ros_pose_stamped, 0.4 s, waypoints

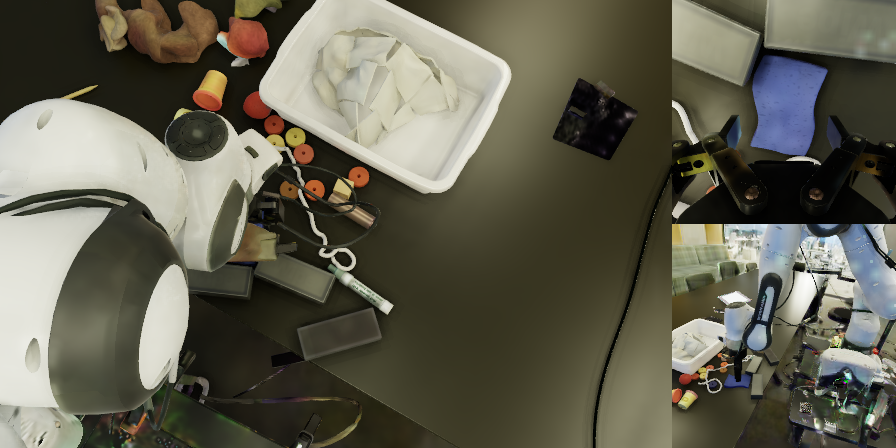R 468 163 51, -1 0 -100, -48 88 1, 83. Camera 286 -114 1029, 25 14 -96, 48 -88 0
pose: {position: {x: 0.4679, y: 0.1626, z: 0.0508}, orientation: {x: 0.247, y: -0.969, z: -0.002, w: 0.002}}
gripper: {position: 0.0829}

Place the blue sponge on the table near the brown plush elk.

pose: {position: {x: 0.4771, y: 0.1661, z: 0.0101}, orientation: {x: 0.243, y: -0.970, z: 0.000, w: 0.000}}
gripper: {position: 0.0826}
